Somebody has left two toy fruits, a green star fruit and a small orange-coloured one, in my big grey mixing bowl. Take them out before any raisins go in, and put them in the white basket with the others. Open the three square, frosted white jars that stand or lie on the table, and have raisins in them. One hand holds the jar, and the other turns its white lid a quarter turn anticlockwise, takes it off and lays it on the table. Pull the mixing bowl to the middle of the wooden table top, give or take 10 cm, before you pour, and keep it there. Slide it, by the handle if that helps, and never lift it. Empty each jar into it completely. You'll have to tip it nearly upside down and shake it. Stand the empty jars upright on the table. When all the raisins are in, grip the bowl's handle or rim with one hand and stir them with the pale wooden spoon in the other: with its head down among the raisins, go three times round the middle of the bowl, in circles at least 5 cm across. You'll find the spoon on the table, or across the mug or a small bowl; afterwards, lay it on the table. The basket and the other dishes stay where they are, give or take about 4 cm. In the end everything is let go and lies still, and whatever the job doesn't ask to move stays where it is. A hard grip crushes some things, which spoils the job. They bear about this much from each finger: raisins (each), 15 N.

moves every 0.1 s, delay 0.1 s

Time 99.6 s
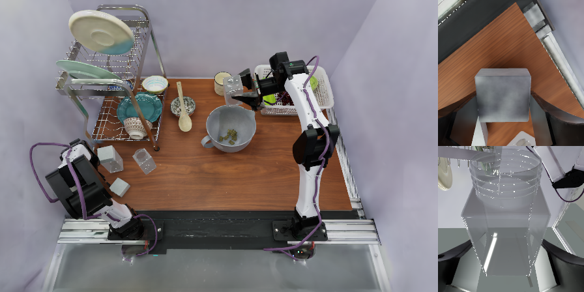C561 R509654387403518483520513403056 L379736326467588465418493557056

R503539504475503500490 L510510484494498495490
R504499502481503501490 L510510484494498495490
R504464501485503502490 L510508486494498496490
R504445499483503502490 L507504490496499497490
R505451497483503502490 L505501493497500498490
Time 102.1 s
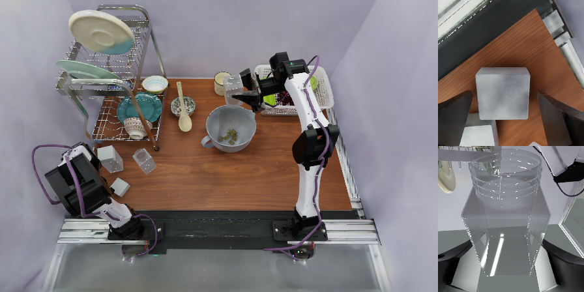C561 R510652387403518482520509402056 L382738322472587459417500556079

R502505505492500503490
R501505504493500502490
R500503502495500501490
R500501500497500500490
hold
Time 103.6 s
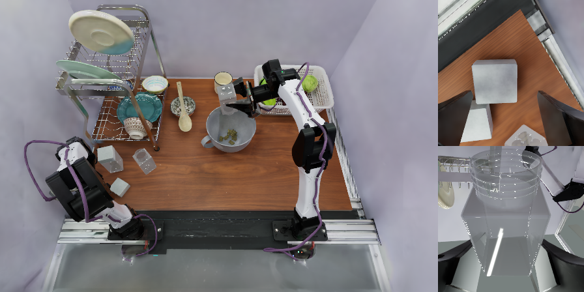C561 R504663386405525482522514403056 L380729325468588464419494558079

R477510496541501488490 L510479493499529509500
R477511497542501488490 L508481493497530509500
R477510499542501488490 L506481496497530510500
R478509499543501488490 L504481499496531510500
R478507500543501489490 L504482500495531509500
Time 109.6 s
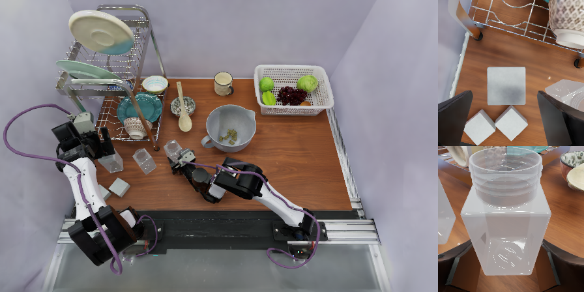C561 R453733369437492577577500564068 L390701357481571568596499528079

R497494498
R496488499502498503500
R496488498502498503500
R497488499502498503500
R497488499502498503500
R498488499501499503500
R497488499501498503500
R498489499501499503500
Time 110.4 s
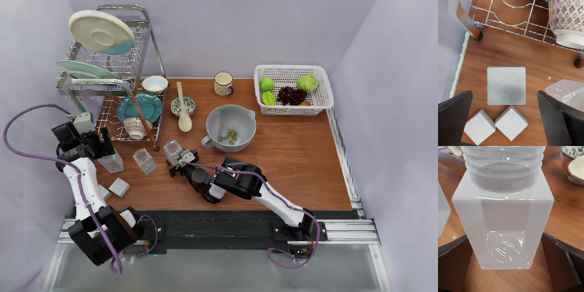C561 R453735369437495577577499563083 L390701357481571568596499528079

R498490500501499503500
R498490499
R499492500
R499494500
R500497500
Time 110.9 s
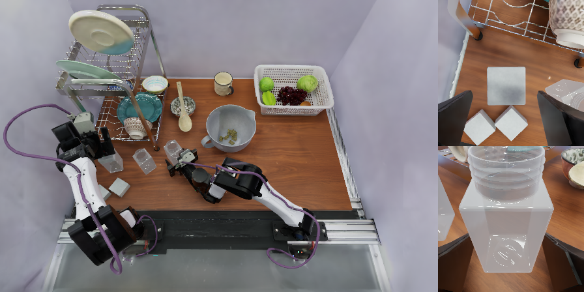C561 R453733369436492576577500564083 L390701357481571568596499528079

hold
R501503500
R501503500
R501503500
R501503500
R501503500
R501503500
R501503500
R500503500
R500503499
R500503499
R500503500
R501503500
R501502500
R500502500
R500502500
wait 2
R501489499 L500512502
R501477498 L501524504
R501465497 L500530505
R500454497 L501534504
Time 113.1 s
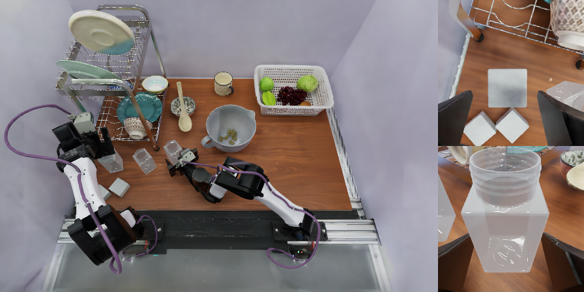C561 R453730369436493576577500564083 L390703357481571568596499528079

R501454496501497501500 L500527505
R503461494500494499500 L500521506
R504468492500490497500 L500515505
R503470491500486496500 L501511503
R504466490500481496500 L501508501
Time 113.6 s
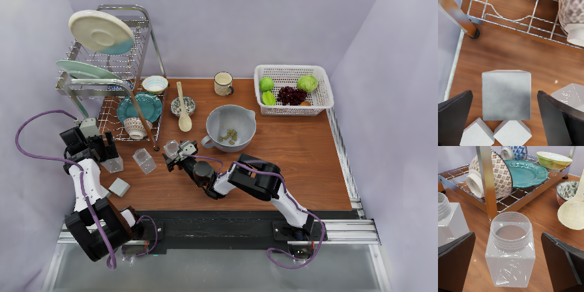C561 R454712366432490572573501569083 L389711358481571567596500528079

R505462489500477496500 L502508500
R503471490500481497500 L503509499
R501475486499478496500 L503509498
R500483482499475495500 L503507498
R503490480498471493500 L502503500500501500460
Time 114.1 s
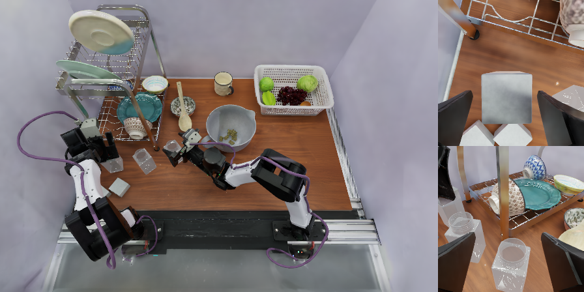C561 R456696363417489555556499583083 L389712359481571568596499528079

R505487481498470494500 L501500501500501500460
R504490478498469495500 L501500501500501500460
R503496475497468495500 L501500500500501500460
R502504474496467495500 L501500500500501500460
R502506475496467496500 L501500500500501500460
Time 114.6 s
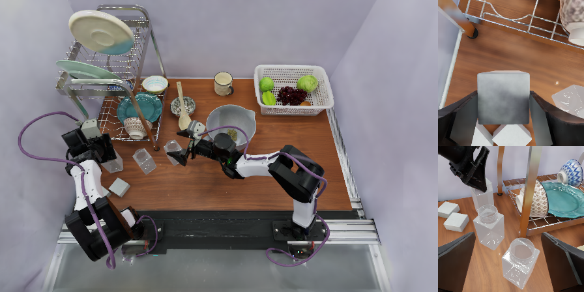C561 R459691359404494526526499597083 L390713359481571568596499528057

R502506477494468498500
R502506479493468500500
R501511481492470499500 L500485501500502499490
R502516483492472498500 L499470503500504499490
R502513485494477499500 L499462503501505498490
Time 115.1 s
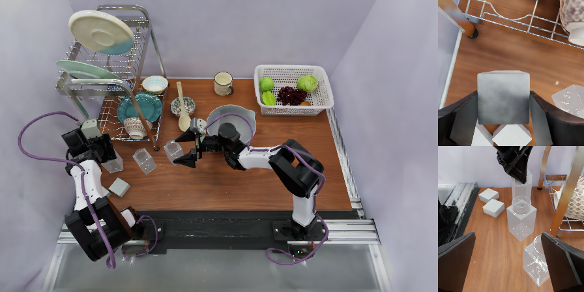C561 R461694352400497491491507599083 L390712358481571567596499528057

R502508487496480500500 L505457495501513498490
R502508490497482501500 L513462481500519496490
R501507495498486501500 L516475477498518495490
R501509498499489500500 L524475472498520495490
R501510499499490500500 L531475470498523496490
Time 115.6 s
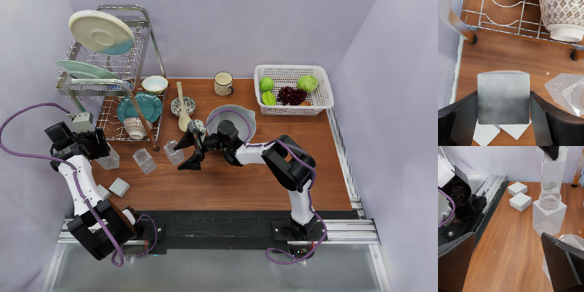C561 R462697346405496469469514594083 L391700356492571570599496516057

R500508500500492500500 L530475471498521496490
R499507503500495501500 L534474469498523497490
R499506505 L539476468496525497490
R498504507 L534481473496522497490
R497505508 L538481473495523496490
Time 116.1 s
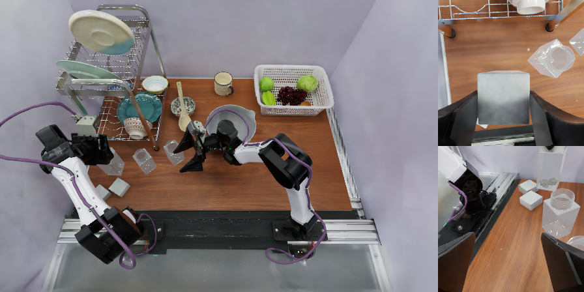C561 R463698344408496461461515591083 L400693347509574567600495492057

R497505509 L541482473493524496490
R498505508 L547481475492527496490
R499503505 L550482477491529495490
L552486481490530494490
L550488483489529493490
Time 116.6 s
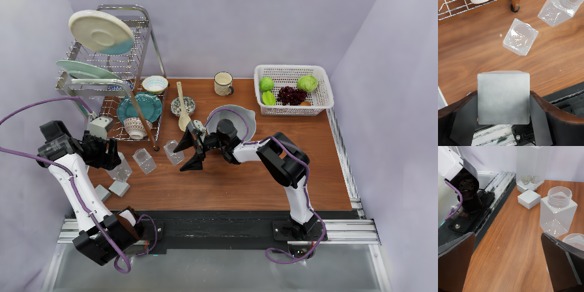C561 R462699346408496461461515591083 L412688341527579555593494464057

L550488487489528492490
L548487489490527492490
L548486493493527491490
L548486495495526490490
L548484498499525488490
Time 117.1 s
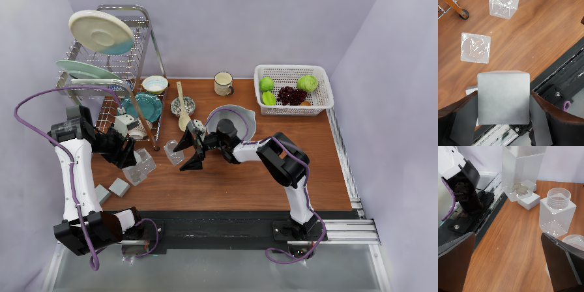C561 R462699346408495461461514591083 L428685341547582533574485434057

L545484499501522487490
L536485498502517487490
L531485498504514488490
L527486499505512488490
L525486500506511489490
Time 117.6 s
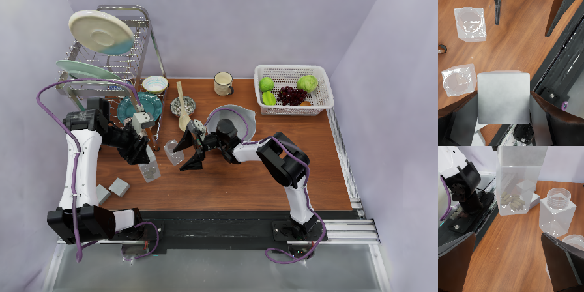C561 R462699346408495461461514591083 L441684343560577522555480419057

L523486502506510490490
L517488501504508491490
L516489500504507492490
L515490500504506492490
L516489500504506492490
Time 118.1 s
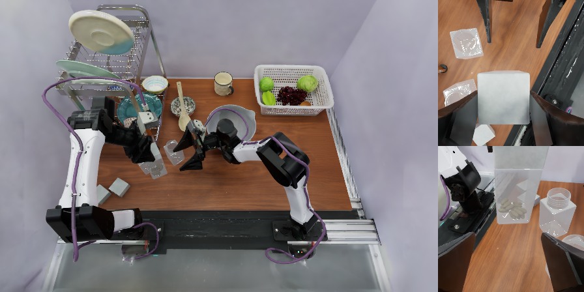C561 R462699346408495461461514591083 L446682345566572521546483413057

L517489499504507492490
L515490498504506492490
L513491497503505493490
L510493496501504494490
L508494494500503494490
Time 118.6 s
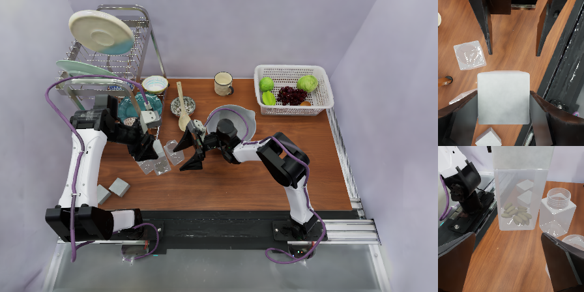C561 R462699346408495461461514591083 L449681346569569521542486410057

L508494493499503495490
L507494493499503495490
L507494493499502495490
L506495493499502495490
L504496493498501497490
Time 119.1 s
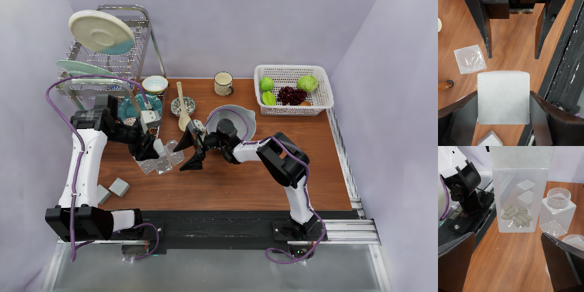C561 R462699346408495461461514591083 L450680346571567521540486409057

L503498494
L501499496
L500499498
hold
hold
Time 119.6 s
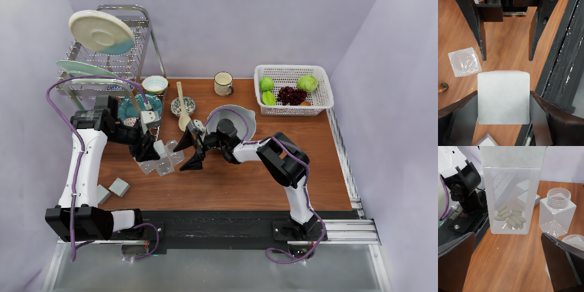C561 R462699346408495461461514591083 L451680345573566519538484409057

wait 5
R486500494
R472499489499500499500
R466499489
R467499488
R474501493498502499500
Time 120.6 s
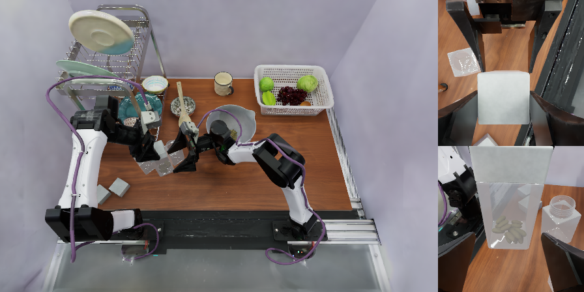C561 R455698343409495460459515590083 L451679345573566519538484409057

R480502498498503499500
R483501500499503499500
R489500500
R493498500
R496499499
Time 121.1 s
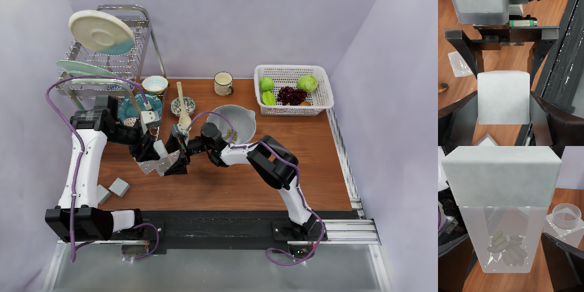C561 R449699341408495461461517591083 L451679345573566519538484409057

R498499501
R498498501
R498498501
R498498500
R499498500
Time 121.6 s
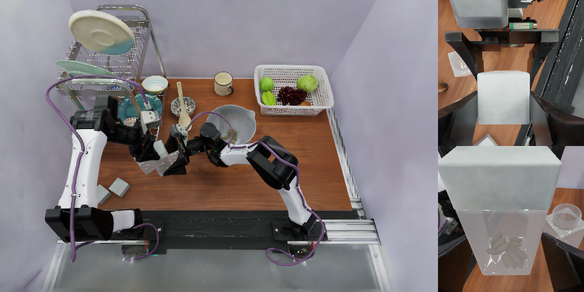C561 R448699341408496462462517591083 L451679345573566519539484409057

hold
hold
R500499499500500501460
R500499500500500501460
R500499500500500501460
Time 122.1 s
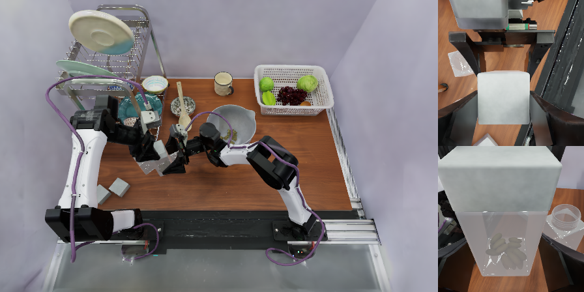C561 R448699341408496462462517591064 L451679345573566519539484409057

R500499500500500501460
R500499500500500501460
R500499500500500501460
R500499501501508500490 L500500500499492500490
R499499501502516499490 L499500501498484501490
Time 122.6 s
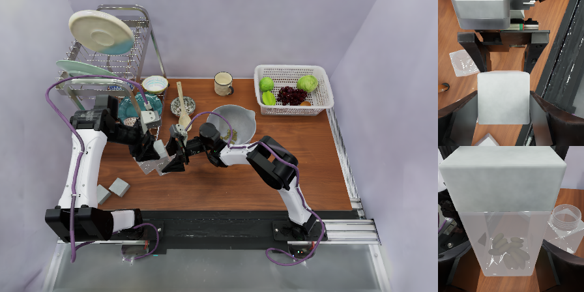C561 R448699341408496462462517591056 L451679345573566520539484409057

R500499502502524498490 L499500501497477502490
R501500503502529496490 L500501502496472501490
R502500507503531495490 L500501506496470501490
R502502511502532494490 L499503509496469501490
R503503512502533494490 L500504510496468501490
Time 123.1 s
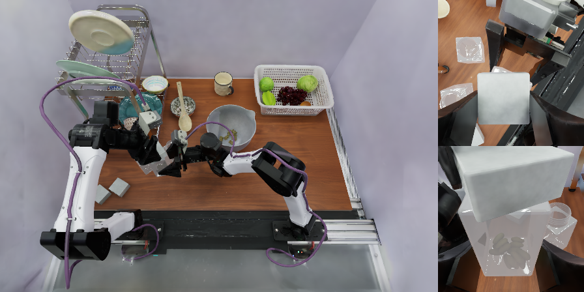C561 R447698340401497485485514598056 L450678343562570536561486422057

R504503511502533494490 L500505510495468500490
R505504510502533494490 L501505509495468500490
R506503510502533493490 L501504509495468499490
R508502511502531494490 L501504509496470499490
R509502510502529494490 L502503509498473498490
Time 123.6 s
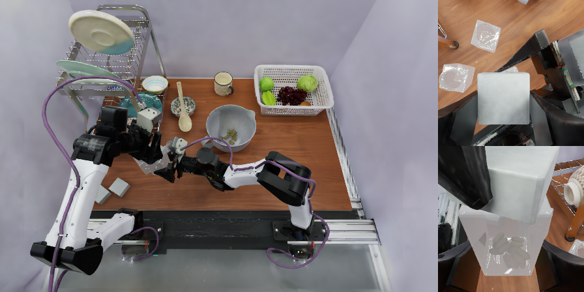C561 R445699341402501521521511597056 L448679344541576551586488450057

R510502508502520495490 L504502508499481497490
R511502507502513495490 L505501507500488496490
R511501506501507496490 L505495508500493495490
R510499504501504497490 L504490507500497496490
R509497503501502498490 L504486506500499497490
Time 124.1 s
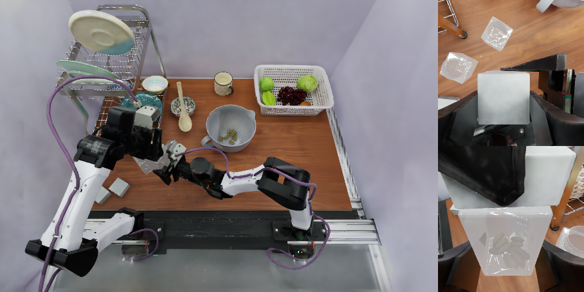C561 R446700342408504540540509591056 L448678346529577557594488467057

R508497502 L503484505500500497490
R506497500 L502487504
R503495498 L501490503
R502495499 L499493504
R500496499 L498493504
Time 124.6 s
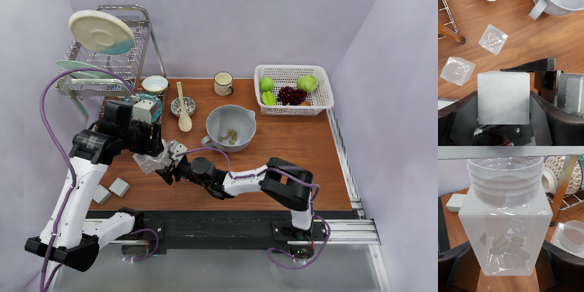C561 R448700343409507541542507591056 L449672346532575557593486466057

R500497499 L497493505
R499498500 L497494505
R499498500 L496498504
R499498500 L496501504
R499498500 L497502504
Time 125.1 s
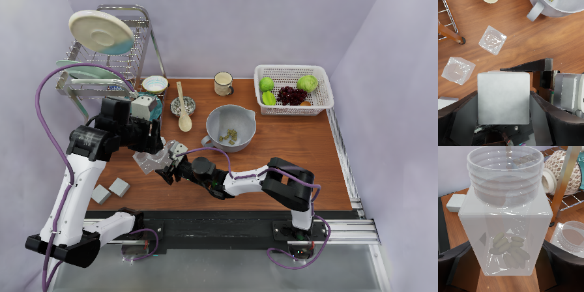C561 R448700342409506541542507591056 L449669347533575557593485466057

R499498500 L497501504
R499498500 L498501505
R499498500 L498501505
R499498500 L499500504
L499499503
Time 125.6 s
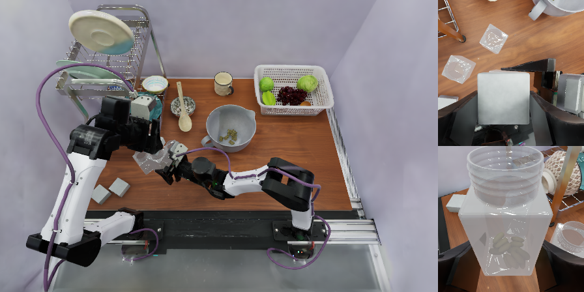C561 R448700342409506541542507591056 L449670347532576556593485468057

L500498502
L500498502
L500499501
hold
hold
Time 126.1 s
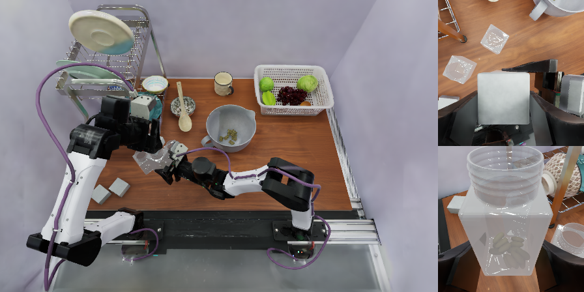C561 R448699342409505541541507591056 L448670347532576556593485467057

R510503501492502500490 L488499502502499500490
R520505502484503501490 L476498503503497499490
R530506503476504502490 L465500503503496499490
R534504504472504502490 L465503499503498499490
R532503504469503503490 L469511496502501500490
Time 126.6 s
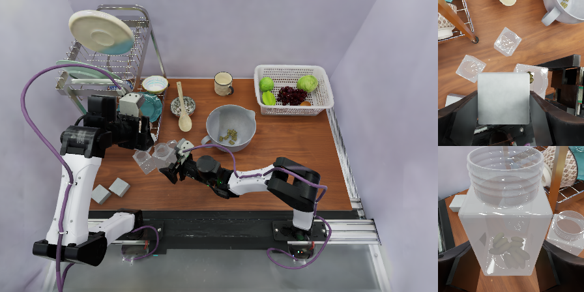C561 R453699344410508543544518588056 L439669349528574561596486474057

R531507502468502502490 L471518495500503500490
R530511501467502501490 L474524495499504500490
R531513501466501500490 L475526496500504500490
R530510502466501500490 L477529497500505500490
R530507503465500500490 L478529498501505500490
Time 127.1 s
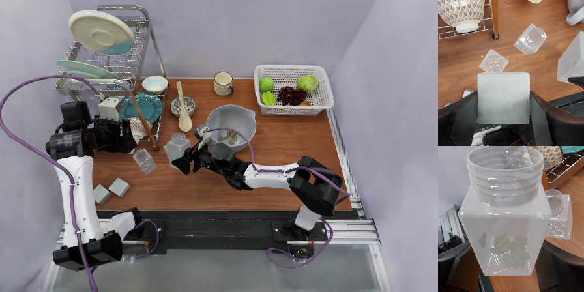C561 R465696348411516543545548575056 L425674349524573564597487479057

R530505504465500500490 L479528499502505500490
R529505503465500500490 L481530500502505500490
R527501504465499501490 L482531501502505501490
R525495505465499502490 L482532501502504501490
R523488507466499503490 L482533502502504501490
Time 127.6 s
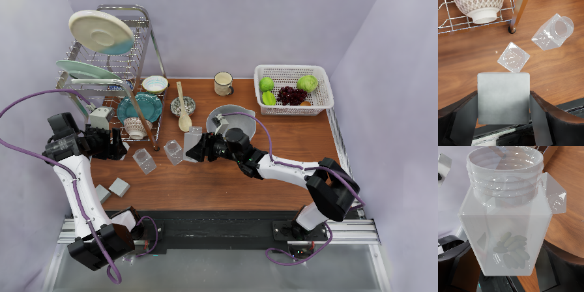C561 R477696354412528539546573551056 L414684348522573564597489479057

R522482508467499504490 L482534503502503500490
R522481507467498504490 L483536504501503500490
R522482506466498504490 L483536505501503500490
R522482506465497504490 L484536506501502501490
R521483506465497504490 L484536507
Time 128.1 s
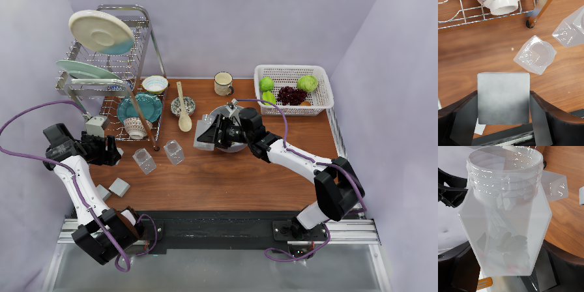C561 R487688362411534531541588522056 L405696349519573565598492479057

R520486507464497503490 L485537507502501501490
R519491507463497503490 L485537508503500501490
R519495507461497502490 L486538508503500501490
R519495507460497502490 L487538510503500501490
R518492507461497503490 L488538510504499501490
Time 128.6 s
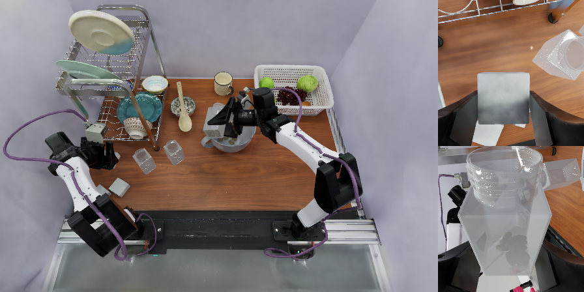C561 R496679370409536521535593492056 L397709351516573567598496481057

R517491506461496504490 L490539510504498501490
R516492504460496504490 L493540509504497502490
R515492504460496504490 L494540509504497502490
R514492504459497505490 L496540507504496501490
R514491503459497505490 L498539505503495501490
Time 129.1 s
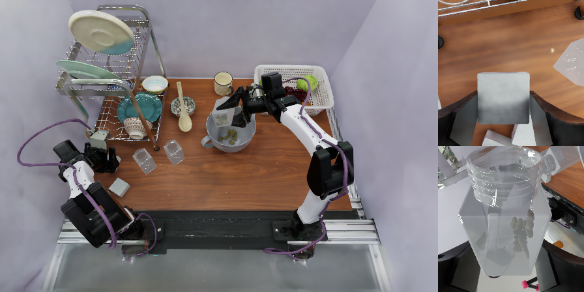C561 R502673378407536509530587461056 L393723354512571569598500482057

R513491503459497506490 L499532503502496500490
R512491503459497506490 L500526502501497500490
R511493503459497506490 L500522501
R510493502458497506490 L503522499
R508493502458497507490 L505518496499498498490
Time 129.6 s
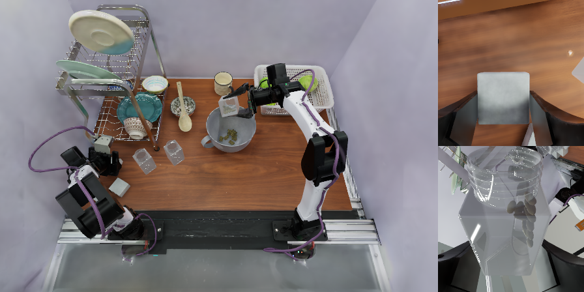C561 R507669384405532498525571434056 L391733356509568572599503484057

R508493501457498507490 L506514495498498497490
R506493501457498508490 L506509495498498497490
R506493502457498508490 L507509494497498497490
R504493503457498508490 L508510493497498496490
R503493504457498508490 L508510493497498496490
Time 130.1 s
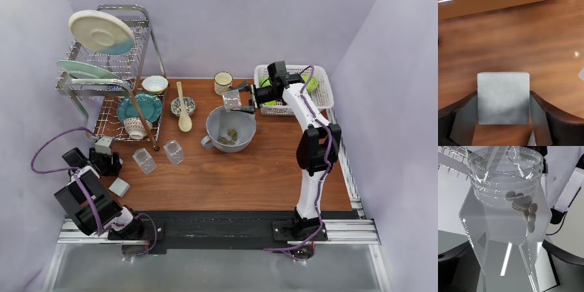C561 R509667387404524488522546414056 L391734357508568573599505484057

R503480501460499506490 L508509493497498496524
R502465498463500504490 L506507495497498497524
R502452496465501502490 L503504498498499499522
R503458494469501502490 L501502499
R502492496468501501490
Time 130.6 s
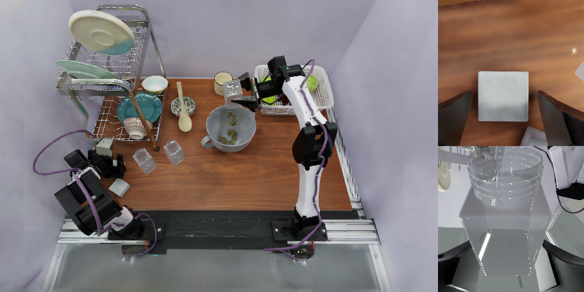C561 R509656389403517483520523405056 L392737355509569572599501487079

R502528499465501500490
R501549500464502498490
R502534499473502499490
R502492496480502501490
R502457495483502501490
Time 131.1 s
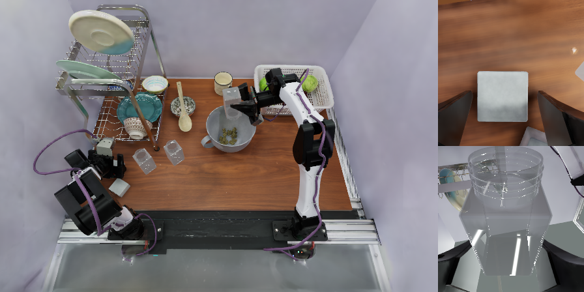C561 R509669389403516481518491402056 L392737355509569572599501487079

R502439493480502501490
R503445492481501501490
R503479490485500502490
R503514491490499502490
R502538494495498503490
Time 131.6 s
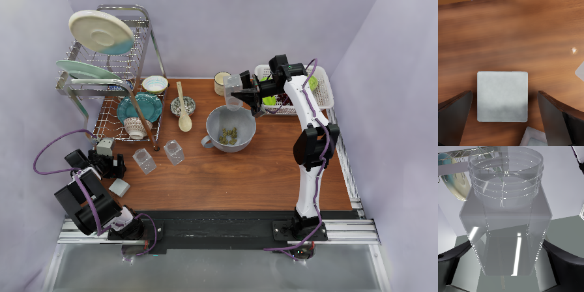C561 R509656389403515482516489402056 L392737355509569572599501487079

R502533496499498504490
R502506496505498505490
R502485496506498505490
R502475496504498505490
R502472496502498504490
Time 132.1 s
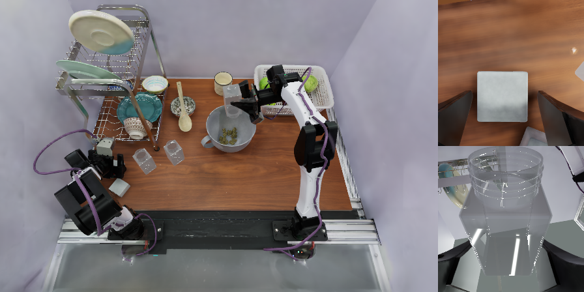C561 R509664389403515482518496402056 L392737355509569571599501487079

R502480496497498503490
R502490497493498502490
R501497499490499502490
R501499499489499502490
R501497498490499502490
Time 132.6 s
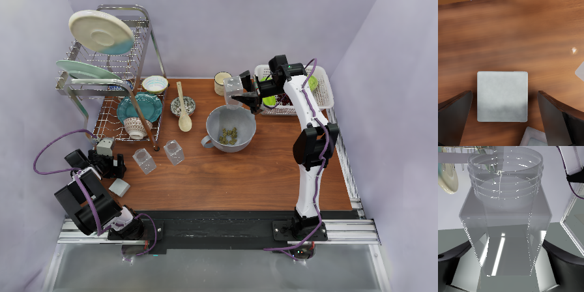C561 R509655388403515482519508402056 L392737355509569571599501487079

R501494498491499502490
R501493498491499502490
R501496499490499502490
R501501499489499501490
R501504500488499501490
